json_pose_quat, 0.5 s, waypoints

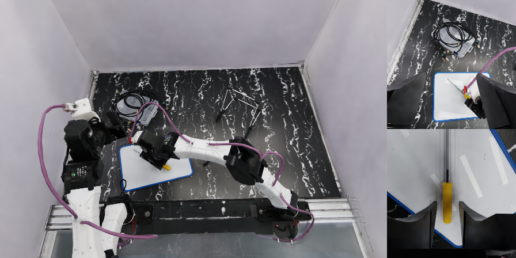R 210 185 43, 25 41 -88, 88 -48 3, 36. L 237 327 289, 92 11 -37, 18 -97 18, 88. Camera -176 30 968, 50 1 -87, -2 -100 -2
{"right": {"position": [0.210, 0.185, 0.043], "rotation": [0.115, -0.830, -0.498, -0.221], "gripper": 0.036}, "left": {"position": [0.237, 0.327, 0.289], "rotation": [0.021, 0.818, 0.127, 0.561], "gripper": 0.088}}

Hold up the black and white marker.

{"right": {"position": [0.223, 0.116, 0.092], "rotation": [0.153, -0.718, -0.653, -0.187]}}
